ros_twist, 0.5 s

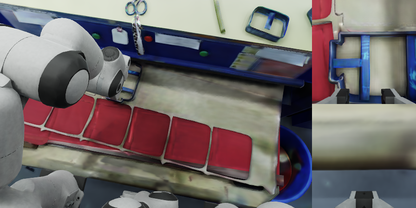R 1 -1 -35, 3 0 -100, 0 -100 0, 0. L 497 206 92, 0 1 -100, 100 -9 0, 38. Camera 157 -25 1015, 28 5 -96, 18 -98 0

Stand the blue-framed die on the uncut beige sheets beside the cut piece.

right_twist: {linear: {x: -0.001, y: 0.000, z: -0.002}, angular: {x: 0.00, y: 0.00, z: 0.00}}
right_gripper: {position: 0.000}
left_twist: {linear: {x: 0.000, y: 0.006, z: -0.067}, angular: {x: 0.00, y: 0.00, z: 0.00}}
left_gripper: {position: 0.038}
